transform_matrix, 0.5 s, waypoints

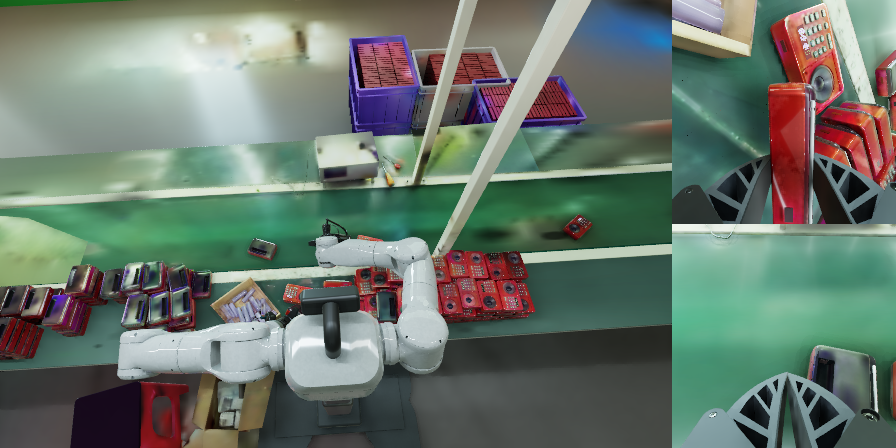R 531 7 77, 64 0 -77, 0 -100 0, 0. L 200 127 79, 46 -38 -80, 61 -52 60, 33. Camera -190 -9 1378, 52 -2 -85, -6 -100 -2
right matrix: 0.768 0.004 0.640 0.531 0.004 -1.000 0.001 0.007 0.640 0.001 -0.768 0.077; gripper: 0.000
left matrix: 0.644 0.615 0.456 0.200 0.765 -0.516 -0.384 0.127 -0.001 0.596 -0.803 0.079; gripper: 0.033

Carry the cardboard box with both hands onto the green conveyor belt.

right matrix: 0.768 0.004 0.640 0.531 0.004 -1.000 0.001 0.006 0.640 0.001 -0.768 0.077
left matrix: 0.642 0.605 0.470 0.193 0.767 -0.505 -0.396 0.134 -0.002 0.615 -0.789 0.059; gripper: 0.066
